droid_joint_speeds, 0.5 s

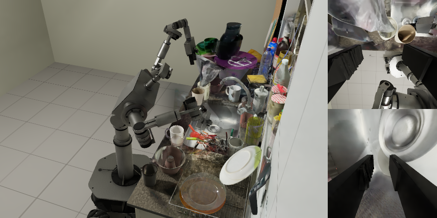R joints 57 84 -35 -76 67 24 151, 668 105 -89, 35 66 -66, -30 -59 -75, 28. L joints 55 -53 -137 -84 -134 105 -47, 523 358 293, 25 -5 -97, -16 -99 1, 72. Base. Head -2 42. Camera 556 -1677 1236, -10 82 -56, 99 12 0

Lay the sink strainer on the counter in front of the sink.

[0.11, -0.08, -0.13, 0.00, 0.65, -0.05, -0.62, 0.61, 0.00, 0.00, 0.00, 0.00, 0.00, 0.00, 0.00, 0.01, 0.000, 0.000, 0.000, 0.00, 0.00]
